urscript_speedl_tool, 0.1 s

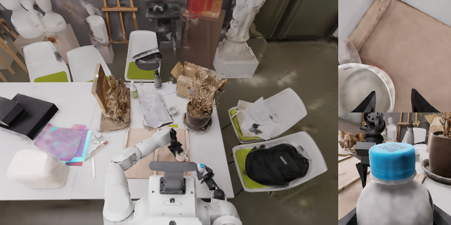R 234 1346 452, -47 5 88, 88 0 47, 60. L 76 1459 592, 23 82 -52, -88 -5 -47, 37. Camera 1552, 1 82 57, 100 -1 0

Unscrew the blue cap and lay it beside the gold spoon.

speedl(in_tool([0.014, -0.079, 0.101, 0.16, 0.02, -0.02]), a=5) # right
rq_move(200) # right
speedl(in_tool([0.019, 0.014, -0.103, 0.02, -0.17, 0.04]), a=5) # left
rq_move(112) # left
